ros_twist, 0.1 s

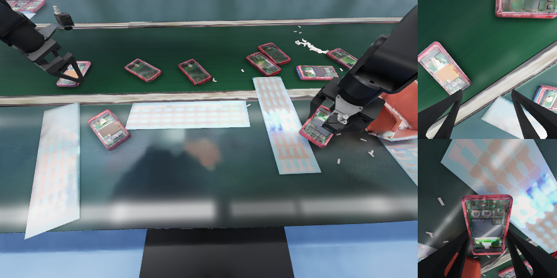R 448 -255 36, 1 1 -100, 69 72 1, 62. L 603 417 63, 16 -12 -98, -58 -82 0, 85. Base. Camera 220 27 355, 50 0 -87, 0 -100 0

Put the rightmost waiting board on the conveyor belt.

right_twist: {linear: {x: 0.062, y: 0.079, z: 0.095}, angular: {x: 0.12, y: -0.06, z: -0.60}}
right_gripper: {position: 0.020}
left_twist: {linear: {x: -0.040, y: -0.049, z: 0.027}, angular: {x: 0.04, y: 0.03, z: -0.65}}
left_gripper: {position: 0.086}
cmd_vel: {linear: {x: 0.000, y: 0.000}, angular: {z: -0.02}}
